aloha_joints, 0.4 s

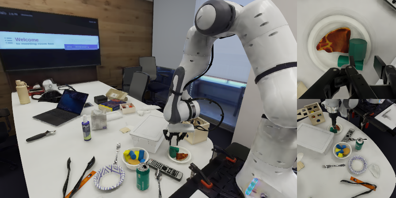R joints 2 33 -6 -144 13 179 23, 437 -59 102, 3 -4 -100, 63 77 -1, 37. Camera -35 572 662, 70 -62 -34, -66 -75 2
[0.040, 0.581, -0.109, -2.517, 0.222, 3.128, 0.397, 0.43]

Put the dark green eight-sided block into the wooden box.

[0.006, 0.703, -0.078, -2.463, 0.215, 3.195, 0.396, 0.66]
